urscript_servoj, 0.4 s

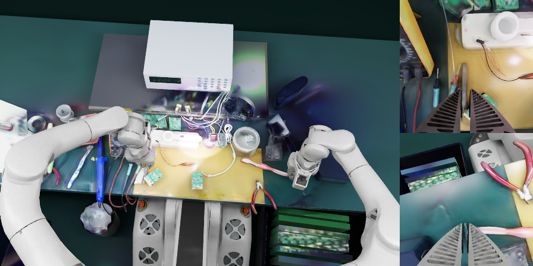R joints -17 -68 -82 -86 -27 52 69, 459 -379 34, -1 -5 -100, 29 96 -5, 9. L joints -16 41 127 -91 -159 40 49, 476 183 43, 0 0 -100, -6 -100 0, 15. Camera 58 -17 1316, 40 0 -92, 5 -100 2
servoj([-0.3007, -1.1807, -1.4346, -1.5088, -0.4767, 0.9084, 1.2115]) # right
rq_move(235) # right
servoj([-0.2737, 0.7202, 2.2092, -1.5874, -2.7755, 0.7034, 0.8550]) # left
rq_move(223) # left

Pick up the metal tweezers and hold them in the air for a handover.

servoj([-0.2386, -1.1876, -1.5326, -1.5164, -0.4895, 0.8886, 1.1610]) # right
rq_move(231) # right
servoj([-0.2915, 0.6860, 2.2612, -1.5654, -2.7300, 0.7359, 0.7763]) # left
